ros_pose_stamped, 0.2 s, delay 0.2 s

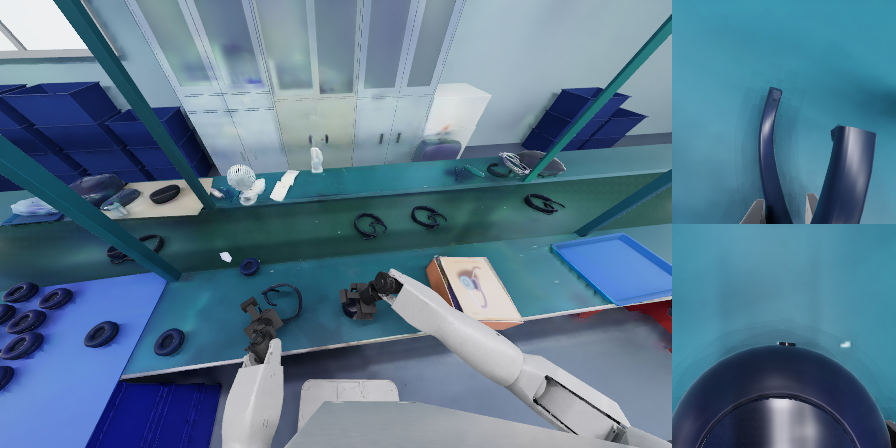R 391 1 25, -6 47 -88, 99 13 1, 80. L 354 332 34, 57 38 -73, 61 -79 7, 16. Base. Camera 160 62 775, 65 1 -76, 0 -100 -1
right_pose: {position: {x: 0.3913, y: 0.0007, z: 0.0246}, orientation: {x: -0.638, y: -0.730, z: -0.163, w: 0.183}}
right_gripper: {position: 0.0799}
left_pose: {position: {x: 0.3541, y: 0.3316, z: 0.0336}, orientation: {x: -0.876, y: -0.313, z: -0.356, w: 0.087}}
left_gripper: {position: 0.0163}
base: {forward: 0.0000, left: 0.0000, turn_left: 0.000}

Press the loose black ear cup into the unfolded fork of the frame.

right_pose: {position: {x: 0.3896, y: 0.0009, z: 0.0261}, orientation: {x: -0.637, y: -0.730, z: -0.161, w: 0.186}}
right_gripper: {position: 0.0392}
left_pose: {position: {x: 0.3525, y: 0.3317, z: 0.0421}, orientation: {x: -0.877, y: -0.313, z: -0.354, w: 0.088}}
left_gripper: {position: 0.0000}
